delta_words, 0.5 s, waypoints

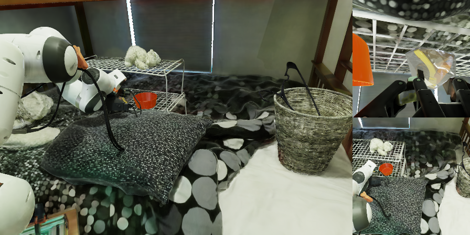R -301 449 1091, 9 60 80, -99 0 11, 29. Camera 617, -2 47 88, 100 5 0

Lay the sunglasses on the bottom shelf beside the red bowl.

R right 1 down 6 away 7 tipnear 1 open 33
